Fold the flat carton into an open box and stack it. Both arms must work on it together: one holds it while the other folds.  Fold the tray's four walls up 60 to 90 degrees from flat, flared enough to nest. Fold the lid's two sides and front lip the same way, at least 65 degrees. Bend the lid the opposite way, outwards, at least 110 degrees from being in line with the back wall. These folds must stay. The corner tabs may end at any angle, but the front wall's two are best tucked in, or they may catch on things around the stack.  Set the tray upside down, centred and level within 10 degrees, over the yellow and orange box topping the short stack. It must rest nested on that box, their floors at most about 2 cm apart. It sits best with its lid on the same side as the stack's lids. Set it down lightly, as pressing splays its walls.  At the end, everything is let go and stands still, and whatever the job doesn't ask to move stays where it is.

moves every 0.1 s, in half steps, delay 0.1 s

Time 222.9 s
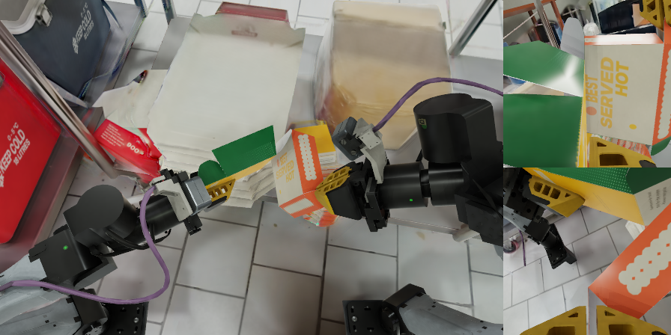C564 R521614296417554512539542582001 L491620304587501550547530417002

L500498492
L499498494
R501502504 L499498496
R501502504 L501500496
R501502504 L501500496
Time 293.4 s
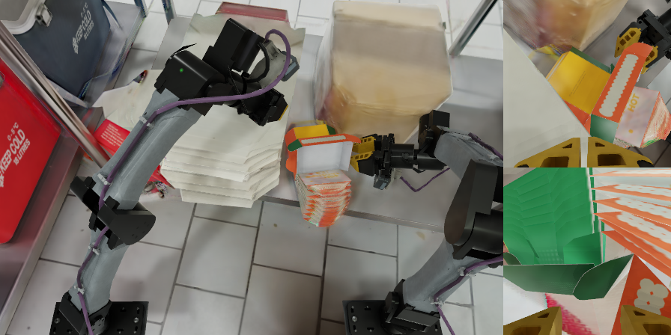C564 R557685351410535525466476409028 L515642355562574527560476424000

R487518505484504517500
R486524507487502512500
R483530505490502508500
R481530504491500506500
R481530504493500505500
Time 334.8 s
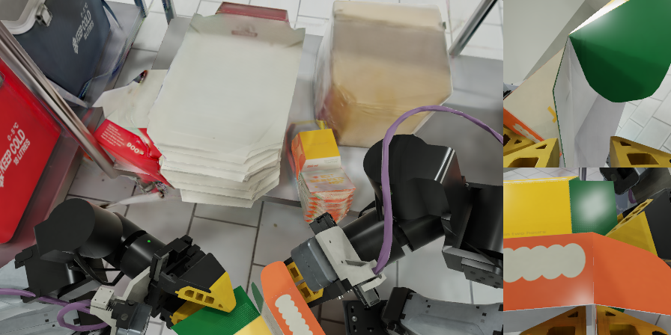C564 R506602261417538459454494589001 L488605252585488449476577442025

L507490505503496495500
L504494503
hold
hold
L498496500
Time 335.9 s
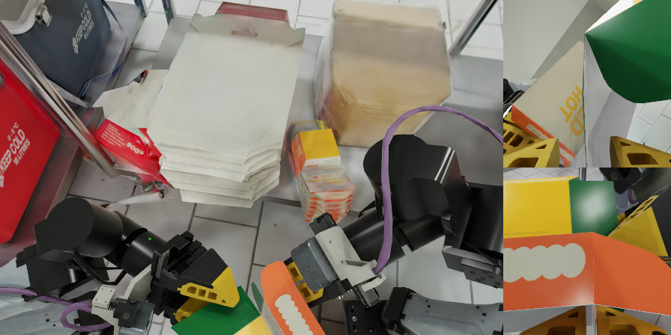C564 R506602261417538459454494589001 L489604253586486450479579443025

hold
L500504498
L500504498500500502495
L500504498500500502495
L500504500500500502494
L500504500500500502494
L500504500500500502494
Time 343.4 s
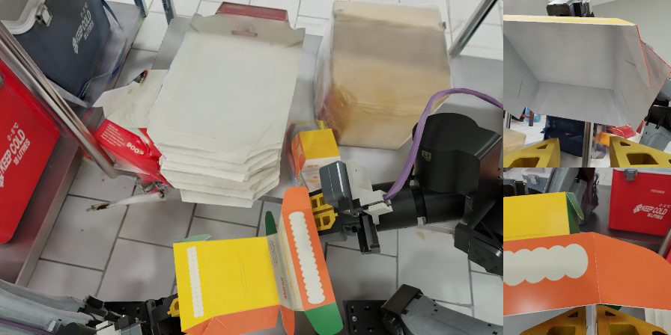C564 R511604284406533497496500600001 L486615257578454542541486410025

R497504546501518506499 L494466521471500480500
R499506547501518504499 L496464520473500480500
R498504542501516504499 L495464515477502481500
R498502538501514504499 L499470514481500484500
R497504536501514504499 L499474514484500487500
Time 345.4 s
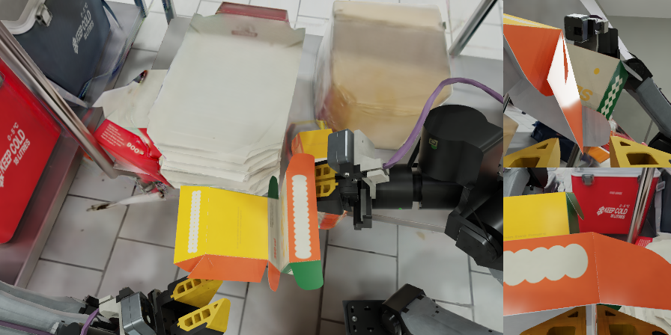C564 R512605295405529512512500599001 L486611263572455553538461416025

hold
hold
hold
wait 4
L502502500500502498500
L502502502499502494500
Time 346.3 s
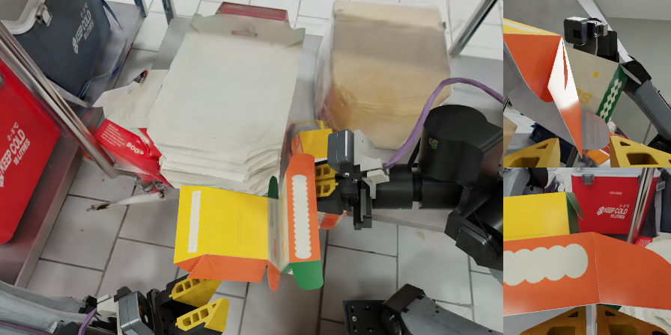C564 R512605295405529512512500599001 L486610263572455552537461416025

L502502509498502489500
L502502513495504487500
L507502516495504485500
L509498518495506483500
L516494520496504487500
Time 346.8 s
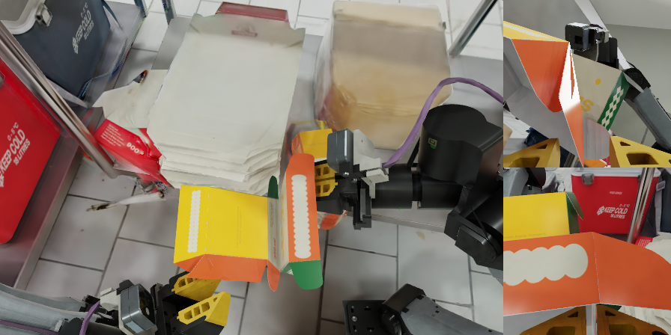C564 R512605295405529512512500599001 L487609265570451552534458416025

L523484519496504489500
L522480515496504491500
L522482511497504493500
L520498504
L518506500
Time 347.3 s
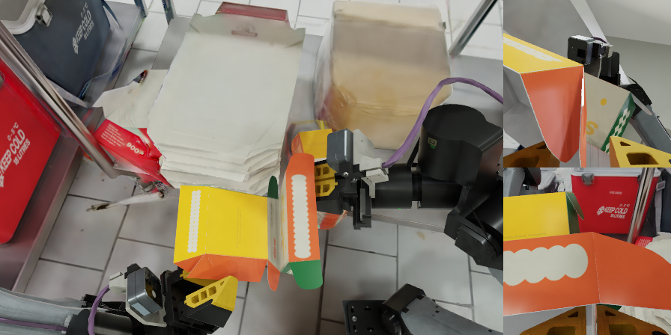C564 R512605295405529512512500599001 L489605269567447553530454416025

L515510499
L513510498
L512510500
L512508500
L510508502
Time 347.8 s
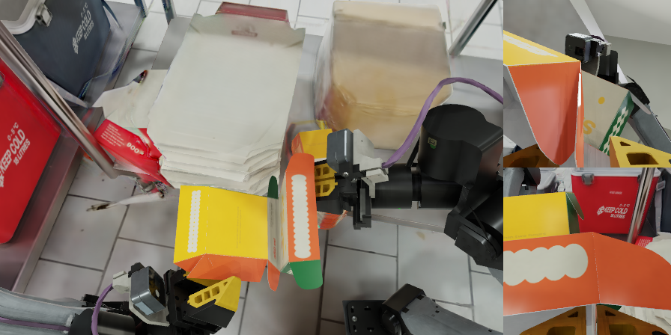C564 R512605295405530511512500599001 L490606269568448552529455416025

L506504501
hold
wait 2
L500500500500500500495
L500500500500500500495
L500500500500500500494
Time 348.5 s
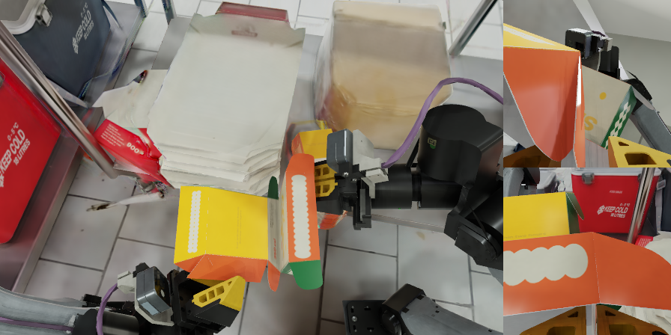C564 R512606295405530511512501599001 L491607269568449552530455416021

L500500500500500500494
L500500500500500500494
L500500500500500500494
L500500500500500500495
L500500500500500500495
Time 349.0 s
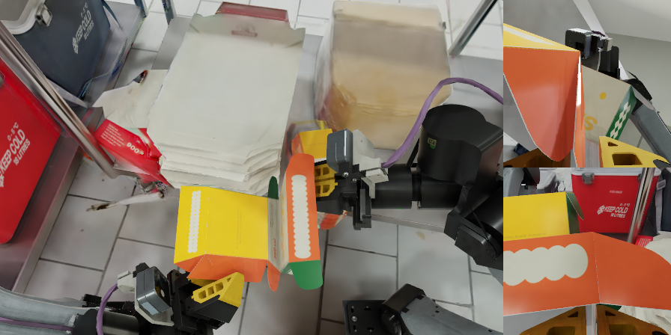C564 R512606295405530511512501599001 L491607269568449552530455416010

L500500500500500500495
L500500500500500500495
hold
hold
hold
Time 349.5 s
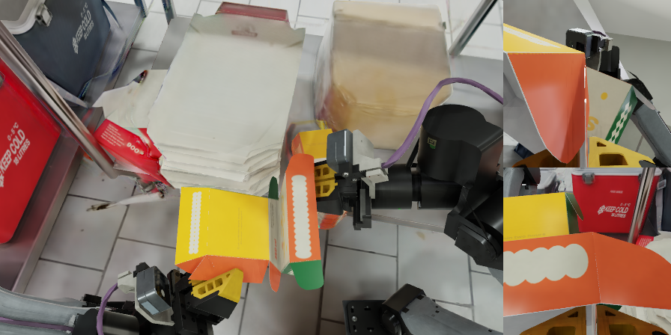C564 R512606295405530511512501599001 L491607269568449552530455416001

hold
L500500500506504501500
L498500502512506500500
L498502502518510500500
L493504503522514500500
L489506502527516499500
L487506502527516499500
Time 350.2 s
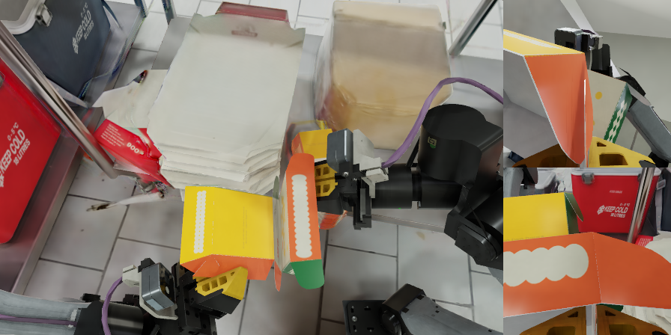C564 R512606295405530511512501599001 L492607269572444542525465410001

L485506501525516499500
L485506501521514498500
L486506499513510498500
L486506497507506497500
L484506497
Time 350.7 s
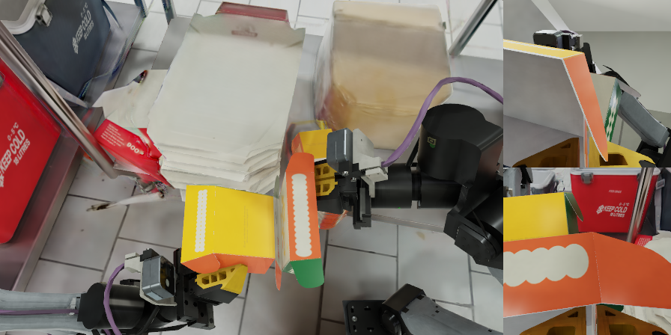C564 R512606295405530512513501599001 L492607270575440529519477405001

L484506497
L484506497
L484506497
L486504497
L492502498
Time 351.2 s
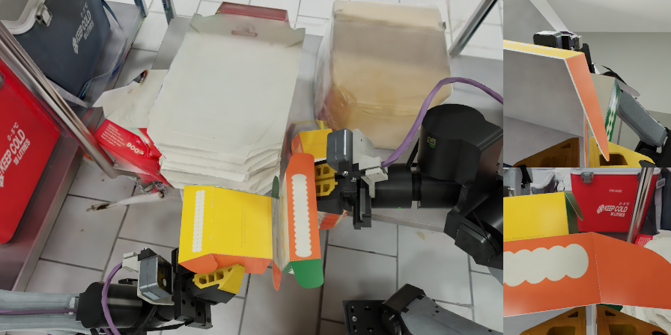C564 R512606295405530512513501599001 L491608270574440529518477405001

L496500497
hold
hold
L500500498500500500520
L500500500500500500520
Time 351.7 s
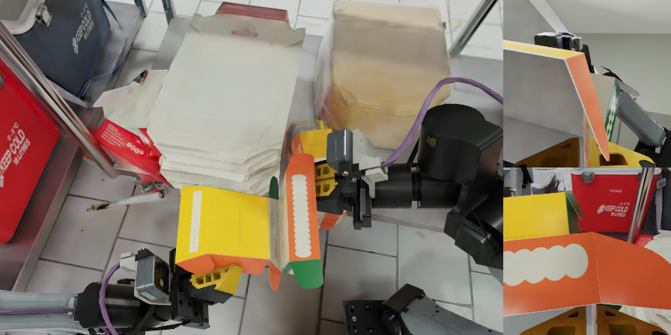C564 R512606295405530511512501599001 L490608269574439528517477404007

L500500502500498500513
L499498504
L499498504
L499498506
L491504504
L484510501
L470522496
L461526492
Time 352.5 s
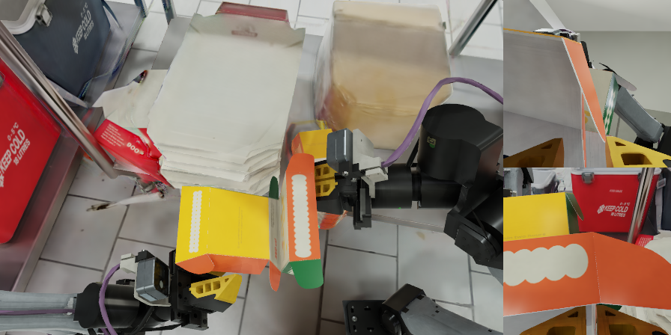C564 R512606295405530511512501599001 L489610269575440527517478404020

R498496500 L455524491
R496494499 L454520493499494496500
R492478500497500504499 L460502504507490495500
R484464501493500507499 L467486512515486497500
R475458503489500506499 L469462524533476500500
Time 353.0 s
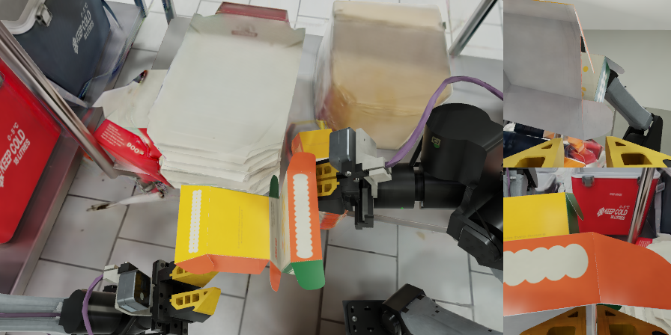C564 R512602294405527511512500599001 L481614266574438526516479404020

R470460506483500505499 L467450532549470508500
R470464508483500503499 L472446529562468516500
R471470511484502501499 L479444522567468524500
R472478509484504497499 L483446513567470530500
R474480507487504495499 L485454511566470536500
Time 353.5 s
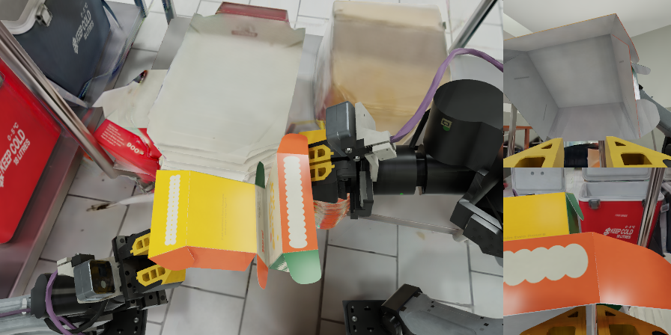C564 R507590294403522508509504600001 L471602274568430522540511409020

R476488507487506493499 L484460511564468539505
R475494511485508491499 L483464513559468542505
R475500513486508489499 L481466513555466544500
R475502515486510487499 L477468512552466545500
R476506518488510487499 L476468509550464545500
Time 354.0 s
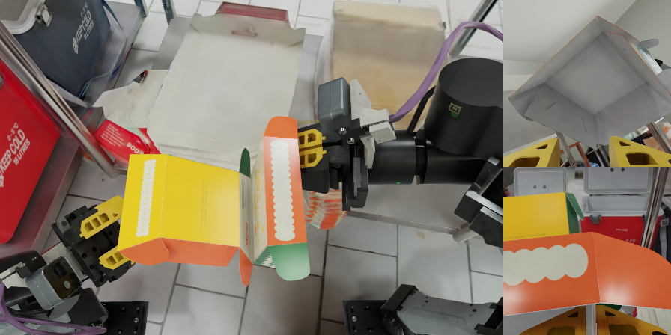C564 R503582294402520509510504599001 L462591276575435513556551435025

R476510516489512485499 L475472511546464546500
R476514518489512485499 L474472507542462545500
R476516518491514484499 L474470507538460544500
R478522520491514484499 L477468504534458544500
R482524521491514484499 L478470506533456541500
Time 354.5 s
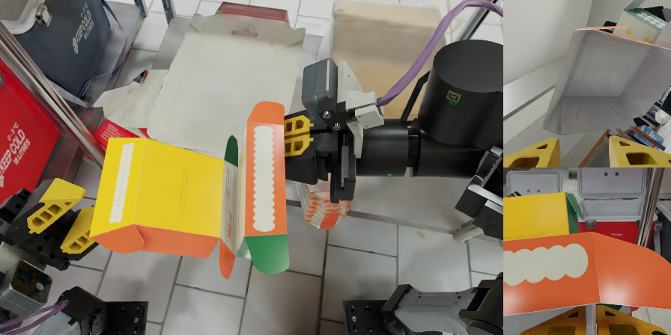C564 R499576295403521513514502599001 L455583278583448519555580475025

R485530522491512484499 L486482509522462535500
R488532518491510486499 L495494517511468529500
R489534514489506485499 L500508520500480518500
R489534512490504488499 L502512523494486511500
R489530512490504490499 L503516525491492506500
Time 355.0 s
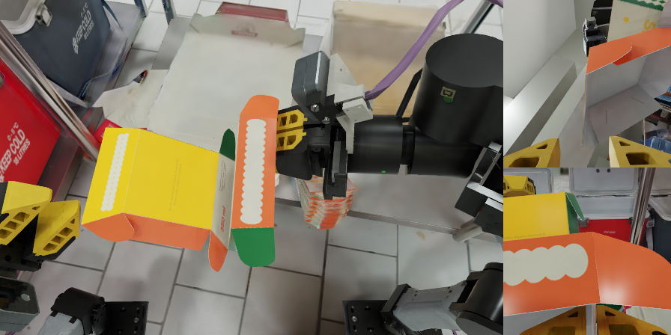C564 R498576296404523516517502599001 L454579277586457527546589497024

R490532510490504490499 L502508521491494504500
R490532510490504490499 L499504516493494503500
R490530510492504490499 L499502514493496503500
R490526510494502491499 L500500512494496501500
R493520507495502493499 L500498510
